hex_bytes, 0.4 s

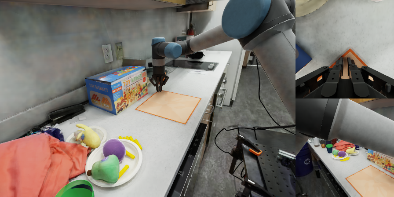R 54 377 866, 0 100 -1, 97 0 25, 8. Camera 402, -2 46 89, 100 5 0

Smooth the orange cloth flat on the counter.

8048037FE800800800FE9
